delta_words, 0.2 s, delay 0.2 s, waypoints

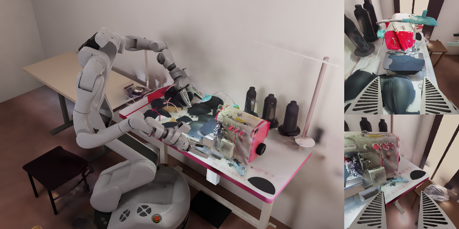R 167 1135 1318, 84 54 9, 17 -10 -98, 89. L 141 1076 1713, 56 70 -44, -63 1 -78, 104. Camera 1299, 0 56 83, 100 0 0

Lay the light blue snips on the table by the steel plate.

R right 48 down 23 away 2 tipnear 2 ccw 4 tipleft 3 close 6 L left 45 up 10 away 29 tipleft 2 open 1
